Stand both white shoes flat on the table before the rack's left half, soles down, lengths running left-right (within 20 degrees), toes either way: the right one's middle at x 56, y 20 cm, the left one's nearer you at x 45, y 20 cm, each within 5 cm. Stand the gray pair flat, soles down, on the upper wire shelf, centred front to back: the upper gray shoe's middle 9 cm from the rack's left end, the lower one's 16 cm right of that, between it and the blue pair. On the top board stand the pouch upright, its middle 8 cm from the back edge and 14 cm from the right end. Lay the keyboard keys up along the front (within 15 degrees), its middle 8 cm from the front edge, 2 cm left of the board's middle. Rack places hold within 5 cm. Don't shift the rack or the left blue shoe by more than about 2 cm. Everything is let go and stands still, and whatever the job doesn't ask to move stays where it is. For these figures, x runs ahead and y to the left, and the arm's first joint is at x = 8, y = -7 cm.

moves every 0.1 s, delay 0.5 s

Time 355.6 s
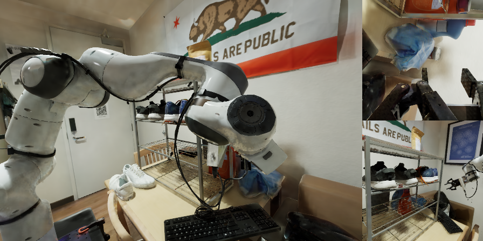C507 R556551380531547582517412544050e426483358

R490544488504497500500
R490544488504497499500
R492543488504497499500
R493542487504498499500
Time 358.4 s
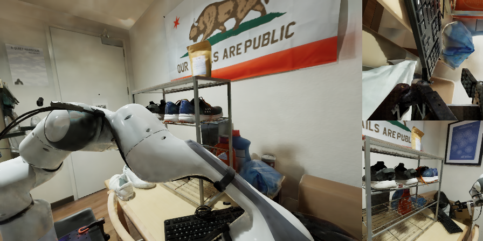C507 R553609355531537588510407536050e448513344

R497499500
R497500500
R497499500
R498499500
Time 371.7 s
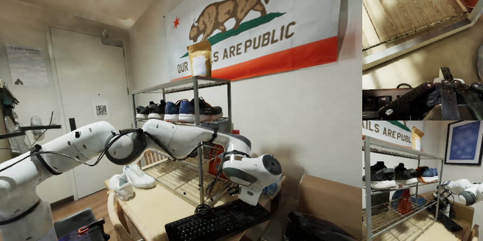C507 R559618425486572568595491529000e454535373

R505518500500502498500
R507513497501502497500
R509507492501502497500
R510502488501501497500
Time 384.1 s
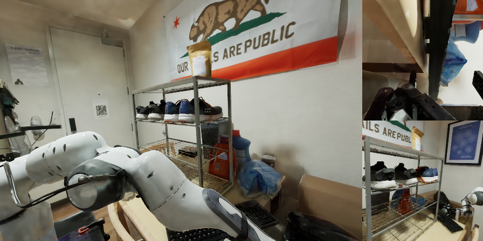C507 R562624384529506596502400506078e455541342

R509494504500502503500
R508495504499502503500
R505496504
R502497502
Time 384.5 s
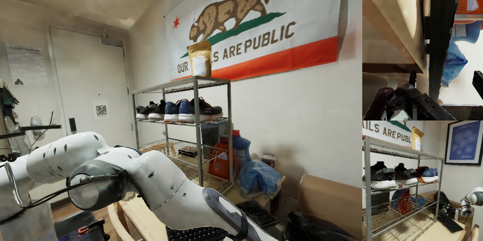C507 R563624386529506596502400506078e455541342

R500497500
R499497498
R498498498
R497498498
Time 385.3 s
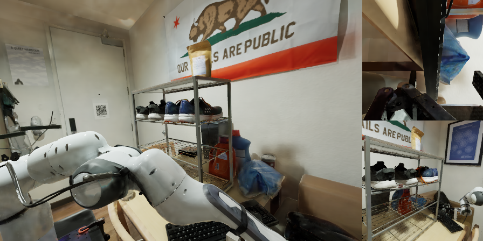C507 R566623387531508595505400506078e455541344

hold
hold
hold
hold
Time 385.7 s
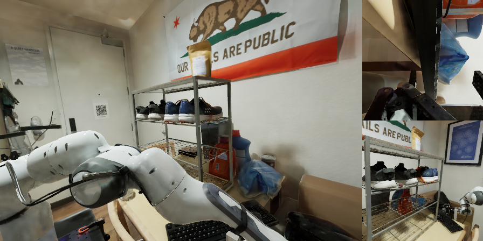C507 R566622387531508595506400506078e455540344

hold
R499501500500498499492
R499501500500496499492
R499501500500495499486
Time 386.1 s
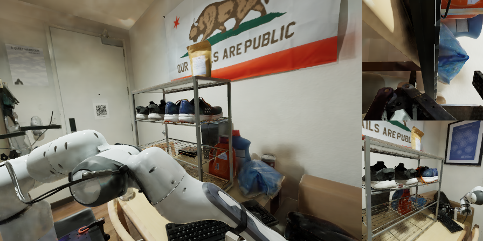C507 R565622387531508595506400506078e455540344

R499501500500494499492
R498501501501495499490
R499502501501495500500
R499501501502496500460
R499500502502496500460
R500499502502496500460
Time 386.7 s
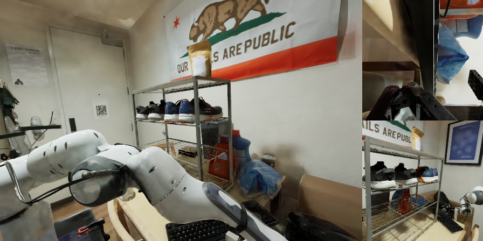C507 R565622386530509595505400507062e455540343

R501497502501497500460
R503496502501498500463
R503496501500500500472
R504496500500501500482
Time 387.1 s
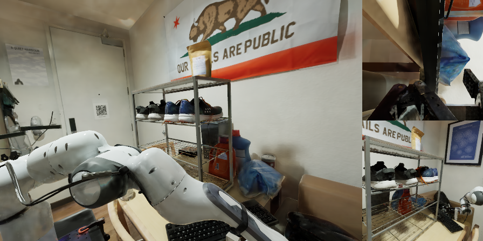C507 R565623386528509596505400507046e455541343

R503496500500501500482
R503496500500501500482
R502497499
R501498499
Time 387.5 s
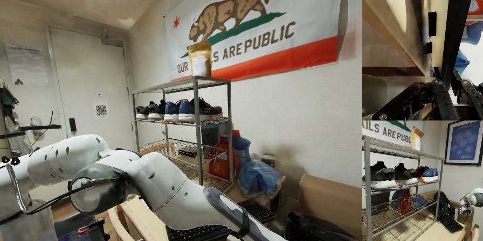C507 R564623387525507596505400506018e455544343

R501498500
hold
R500489497502501500490
R499479494504501499490
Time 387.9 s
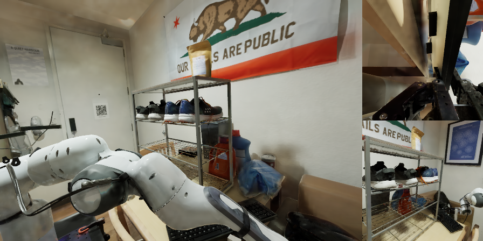C507 R565623387525507596504400507018e455544343

R498470491506501499490
R497462489508501498490
R496468491507501499490
R495476495506501499490
R495485499505501500490
R495489502504501500490
R495491503504501500490
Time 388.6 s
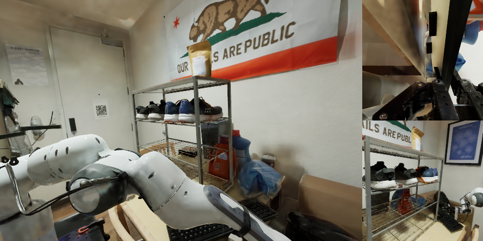C507 R565619385525506597503400505018e455543342

R495490502504501500490
R496491501503501500490
R497493500
R499496499
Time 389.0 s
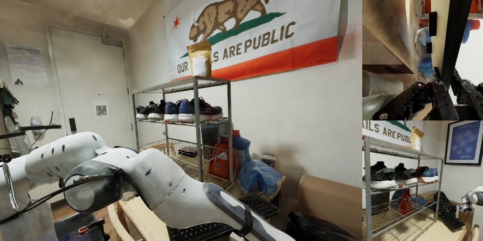C507 R565615383525504597502400503018e455541341

R499498499
hold
hold
R501502500
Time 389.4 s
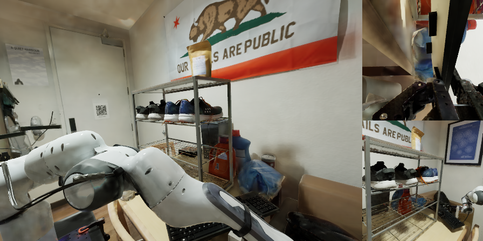C507 R564614384526501597503400501018e455540341

hold
hold
hold
hold
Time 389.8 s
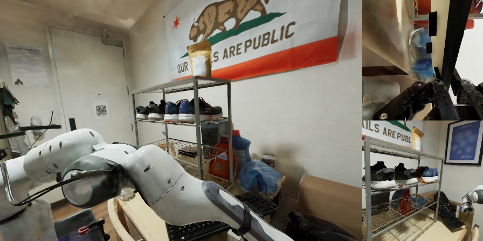C507 R564612384526501596503400500018e455538340

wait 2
R495480489502502504490
R489459478504504508490
R482439467505506513490
R476426461506507516490
R470419463505508517490
R473440477503506513490
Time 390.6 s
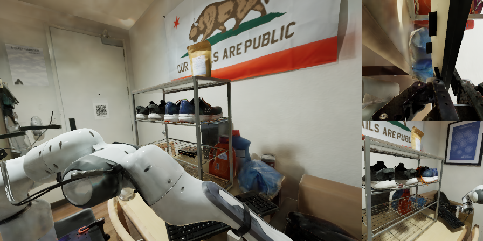C507 R564612383527500596502400500018e454536340

R469442483503506513490
R466442489502506512490
R463435489502507511490
R462426489501508509490
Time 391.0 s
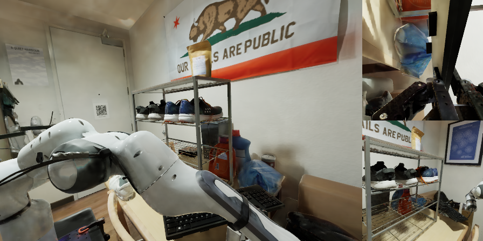C507 R562595373532497595511401494018e451523337

R461420490500509508490
R460419493499509507490
R460420497498510506490
R459423501498510505490
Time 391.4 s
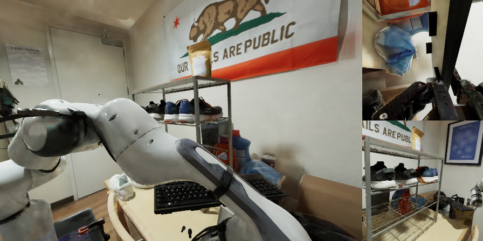C507 R556578368537497593518402490018e442505337

R459425503497509504490
R459425505497509503490
R459425505497509503490
R459425504497509503490
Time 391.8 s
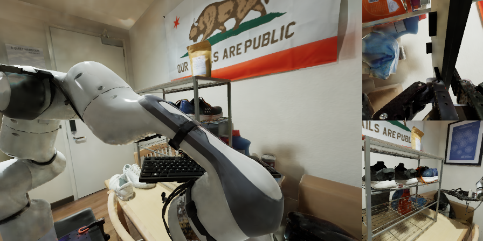C507 R547554365542497591519403488018e428487340

R459425503497509503490
R460426502497509502490
R460426502496509502490
R461426502496509502490
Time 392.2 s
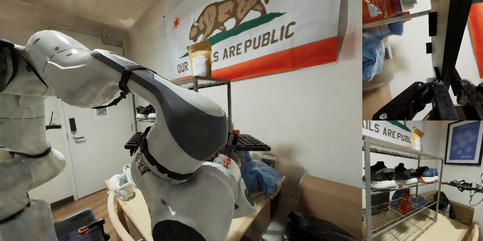C507 R538530366548498588517402489018e408473344

R462426502497508502490
R463426503497509502490
R465427503497509501490
R465429509497511501490
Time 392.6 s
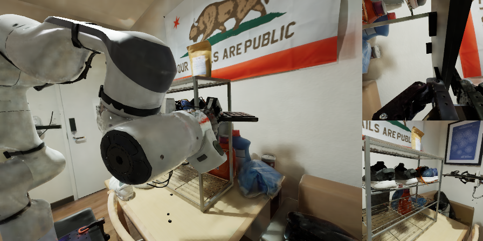C507 R528507367554499584515402490018e387466349

R465430513497512501490
R465435523496514501490
R464439531496515501490
R468453533496515502490e447520517
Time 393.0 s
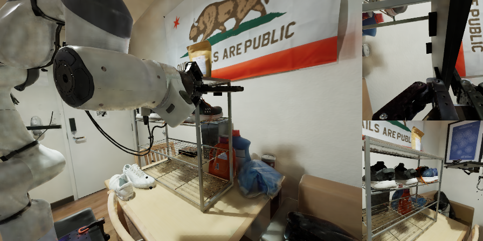C507 R518484369560501580512401492018e367465354

R473465532497515502490e456519515
R479476529498515502490
R484481529498514501490
R487485530498514501490
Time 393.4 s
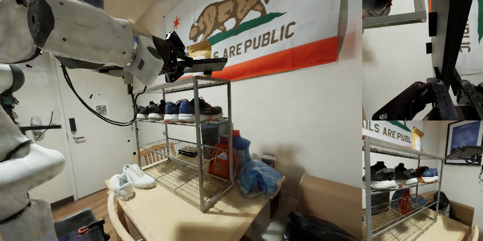C507 R508464377567502574510401494018e350468359

R488486531499514501490
R489487532499514501490
R490488532499514500490
R491489531499514500490
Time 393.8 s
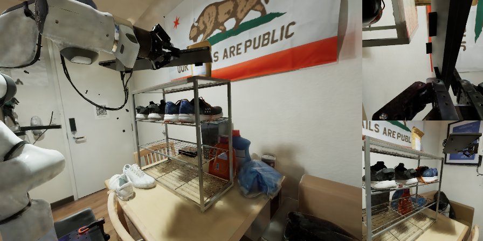C507 R500456391575506566510401498018e337474365

R492489530499515500490
R493488530499515500490
R493486531499515499490
R493483532500515498490e497514531
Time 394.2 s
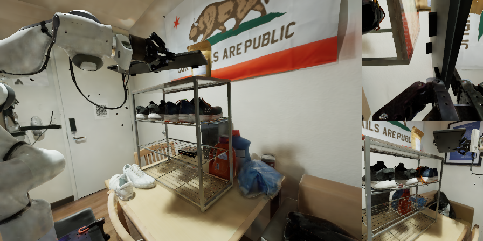C507 R495455405581509558511401500018e332478370

R493480533500515497490e498517535
R493477534500514496490
R493475535500514496490
R493473535501514495490
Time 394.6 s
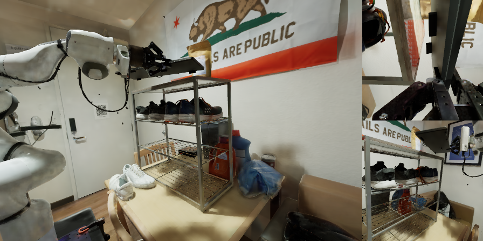C507 R492458419586513549513401503018e328482377

R492472534501514495490
R494472524501511495490
R493472522501510495490
R493471519501508495490
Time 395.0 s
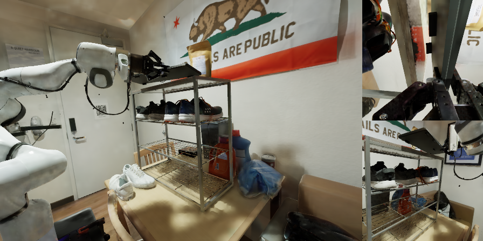C507 R489460432591516539515401505018e327489387

R493470519502507495490
R493470517502506495490
R494470514502506495490
R495470512502505495490
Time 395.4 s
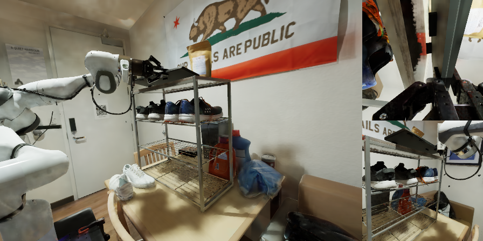C507 R487461442594516529515401506018e326499400

R495470510502505495490
R496470509502504495490
R496470508502504495490
R496470508502503495490
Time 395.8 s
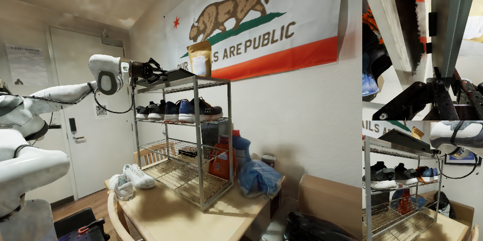C507 R485461448596517524516401506018e326506407

R496470508502503495490
R496470506502502495490
R497469503502502495490
R497469501503501495490
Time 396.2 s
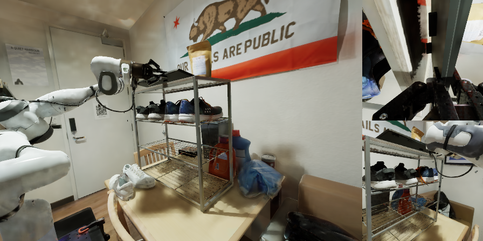C507 R485462451596517520516402506018e327510411

R497469500503501495490
R497469500503501495490
R497469500503501495490
R498472499502500495490
